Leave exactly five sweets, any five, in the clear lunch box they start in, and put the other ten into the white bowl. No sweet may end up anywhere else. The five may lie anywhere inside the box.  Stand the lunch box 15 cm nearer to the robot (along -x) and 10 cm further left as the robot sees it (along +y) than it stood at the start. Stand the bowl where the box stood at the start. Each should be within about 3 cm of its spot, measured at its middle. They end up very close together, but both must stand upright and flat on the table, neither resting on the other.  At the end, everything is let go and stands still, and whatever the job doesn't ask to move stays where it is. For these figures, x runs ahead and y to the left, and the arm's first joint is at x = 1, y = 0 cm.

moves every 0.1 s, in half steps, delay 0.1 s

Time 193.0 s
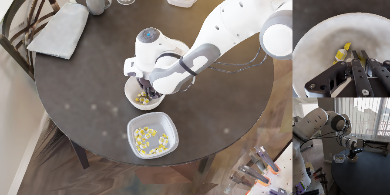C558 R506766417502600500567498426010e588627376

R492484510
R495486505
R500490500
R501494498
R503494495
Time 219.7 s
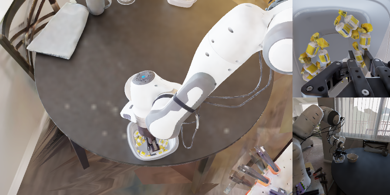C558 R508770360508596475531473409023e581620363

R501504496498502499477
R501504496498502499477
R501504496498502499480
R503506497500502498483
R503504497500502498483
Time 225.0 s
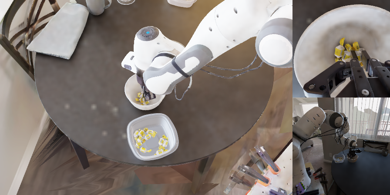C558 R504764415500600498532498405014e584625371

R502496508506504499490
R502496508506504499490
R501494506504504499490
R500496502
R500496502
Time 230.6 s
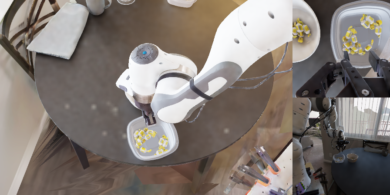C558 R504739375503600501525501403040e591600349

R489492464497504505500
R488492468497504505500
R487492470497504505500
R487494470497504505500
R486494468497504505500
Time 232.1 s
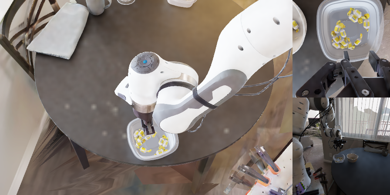C558 R502737368501600500523500403040e592598346

hold
hold
R500518498496514501486
R500534492494528501486
R499552486494540499488
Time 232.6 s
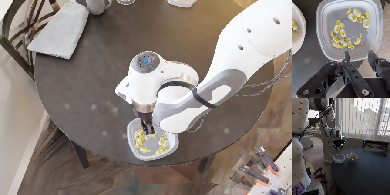C558 R503738368500600499517499402027e591599346

R496566484492546500500
R494576485492548500500
R492582485491550498500
R490582486493550498500
R489580488493550498500
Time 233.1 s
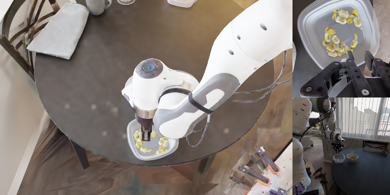C558 R503748364498600493487493401026e587603348

R487584491496536499500
R486584493500522498500
R485572499501510498500
R484566500501506498500
R482560502
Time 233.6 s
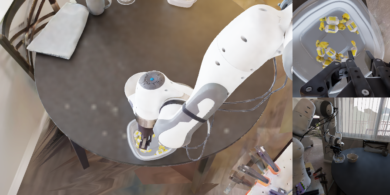C558 R504760361497600490472490405026e582609350

R485554506
R487550505
R487546505
R487542505
R487540505
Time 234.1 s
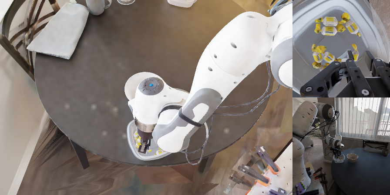C558 R503766361497599490471489405026e578613352

R489538507
R489538507
R489536507
R489530507
R489526507
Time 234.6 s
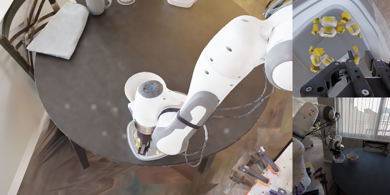C558 R503769361497599490471489405026e577615352

R492522508
R492520508
R492520508
R492520508
R493518506
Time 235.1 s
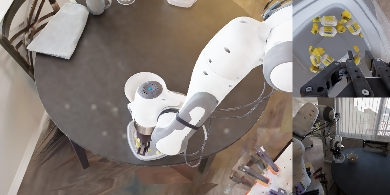C558 R502769361497599490470490405026e576616352

R495514503
R499508502
R500504502
R502504501
R502504501
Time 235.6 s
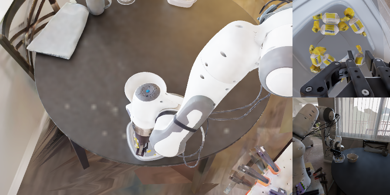C558 R501771362497600492471491405026e575618351

R502502501500498500474
R502502501500500500474
R502502500500500498476
R503502495500500498486
R503502495500500498486
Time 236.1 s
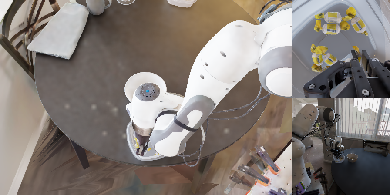C558 R501771362497600492471492405014e575617351

R503502495500500498486
R503502495
R503502495
R503502495
R503502495
R503502495
R503502495
R503502495
R503502497
R503502497
R503502497
R503502497
R503502497
R504476499
R505448503
R506402507
R505358511502500500490
R509336537
R519334561504500501490
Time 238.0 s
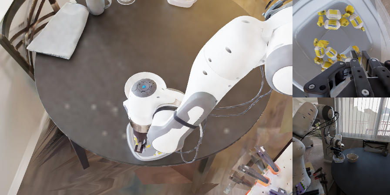C558 R499760364499600493472494404014e578613350

R530374581
R534418589
R532454591499498502490
R526474564
R516480566499496502490
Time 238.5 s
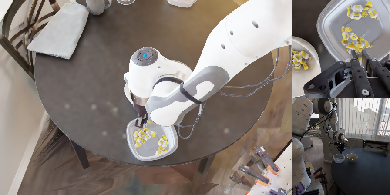C558 R503746381500600496469497405014e586605351

R509482572
R505482587500494502490
R503484571
R502486578
R501488582
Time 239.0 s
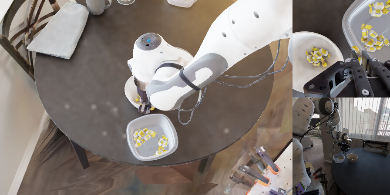C558 R505746394500600498469498405014e587606355

R502488594500496502490
R502488576
R500490578
R501492582499494502490
R501492597500494502490
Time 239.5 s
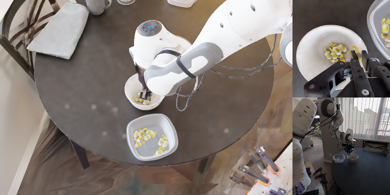C558 R506746406501600499468499405014e587610359

R500490578500494502490
R499518564500494502490
R497538546500492502490
R497550540500492502490
R494540534501494504490
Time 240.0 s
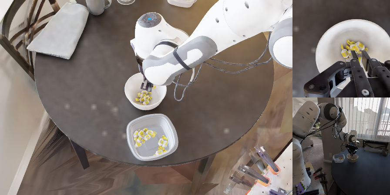C558 R507752416503600499468500405014e585615363

R491534531501494506490
R488526526503494505490
R489520521504494507490
R488516519504494507490
R490510519504494507490
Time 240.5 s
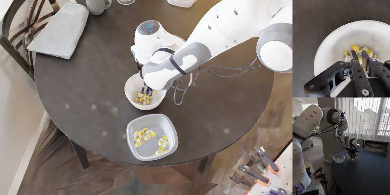C558 R507761418503600499469500405014e582622366

R490506519503494505490
R490502519503494505490
R488502519503494505490
R488502517504496507490
R490498517504496507490
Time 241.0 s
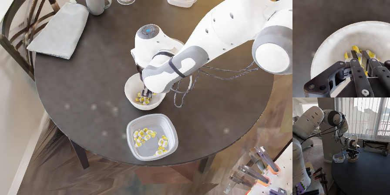C558 R507764418503600499469500405014e581624367

R490494517504496507490
R490490517503496505490
R489490515503496505490
R489490515501496506490
R491490514501496506490
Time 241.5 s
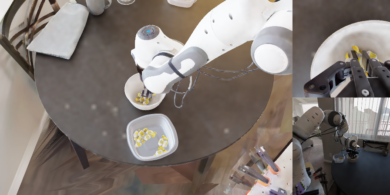C558 R507765418503600499469500405014e581625368

R493490512501496506490
R496492509501496504490
R497494505
R500494500
R500496498
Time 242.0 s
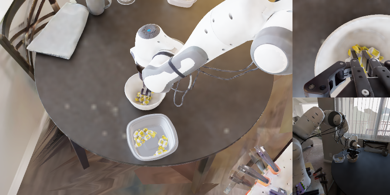C558 R506764420501600501471501404014e581625368

R501496498
R501496498
R501496498
R501496496
R501496496
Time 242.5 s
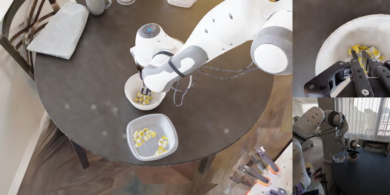C558 R506764420501600500471500404014e581625368

R501496496
R501496496
R501496496
R501496496
R501498496
R501498496
R503500495
R503500497
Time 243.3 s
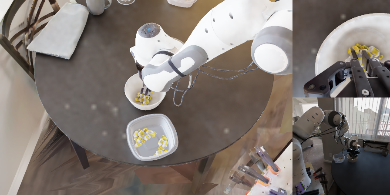C558 R506764420501600500471500404014e581624368

R503500497
hold
hold
R502500500500500500527
R502500500500500500527
R500500500500500500526
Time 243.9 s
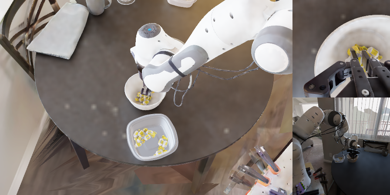C558 R506764420501600500471500404023e581624368

R500500500500500500517
R500500500500500500507
hold
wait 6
R500470500
R500440500
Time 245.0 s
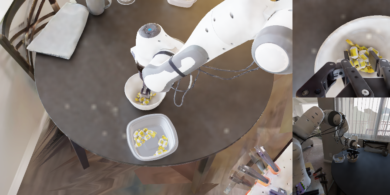C558 R506763420501600500471500404040e582622367

R499400486
R502372467
R504388437
R507416416
R509448401
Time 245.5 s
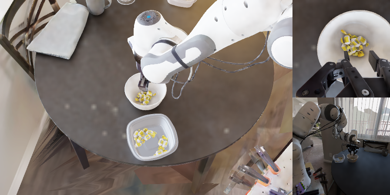C558 R504745415499600500473500404040e586613362

R511474419
R508482420501506496500
R504482421501506498500
R498478414502506500500
R496480431502508501500
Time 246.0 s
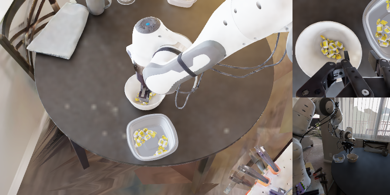C558 R504740397501600498474499403040e589605354

R495478427502508501500
R494476425504508501500
R493476419504506501500
R492478432504506501500
R494480440504506501500
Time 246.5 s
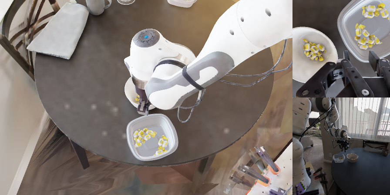C558 R503737384501600499474499403040e590601348

R494482450502508501500
R494486458502508501500
R493488463502508501500
R493490469502506501500
R492490473502506501500
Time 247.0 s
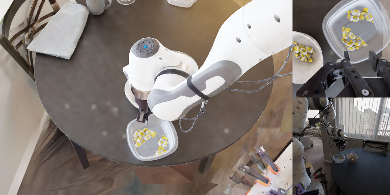C558 R503734375501600499474499403040e592598344

R491492478502506501500
R491492480502508501500
R491492480502508501500
R491492480502508501500
R490494484502506501500
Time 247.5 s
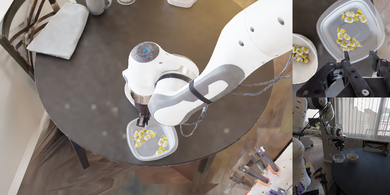C558 R503733371501600499474499404040e592597343

R491494490502506501500
R491496496502506501500
R491496498502508501500
R491498498502508501500
R491498498502508501500
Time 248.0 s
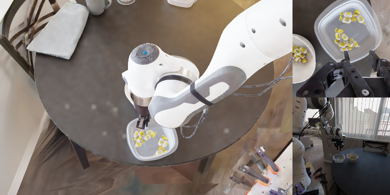C558 R503733370501600499473499404040e592596342

R492498500502506501500
R494498501
R497500505
R498500507
R499500506
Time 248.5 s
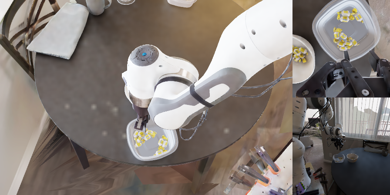C558 R502733369501600499470500404040e592596342

R499500504
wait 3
R508522508
R516546515
R528572522
R535594525
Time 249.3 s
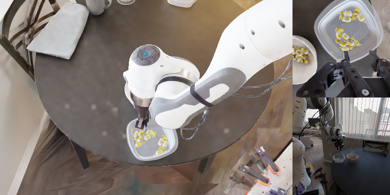C558 R504737372500600500469500405040e590598343

R535602527
R532606523
R528606522500494500500
R521590520500494500500
R513586513498494500500
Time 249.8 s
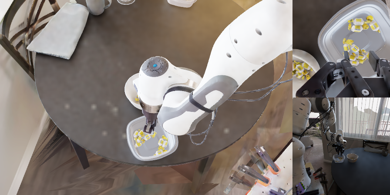C558 R510753375501600500468501405040e586603347

R506578509498494500500
R502570508498494500500
R498562507500492500500
R494556508500492500500
R492542508500494500500
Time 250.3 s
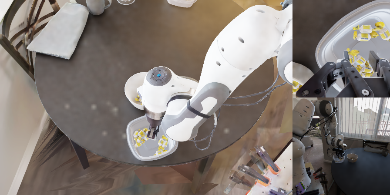C558 R512763376501600500469500405040e581609350

R491538506
R493536506
R493534506
R495536505
R495536505
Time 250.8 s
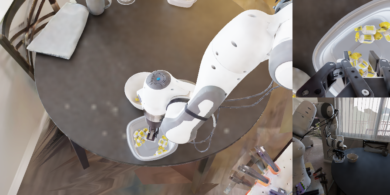C558 R512767376501600500469500405040e579612351

R495536505
R495532503
R495526503
R495520503
R495518505
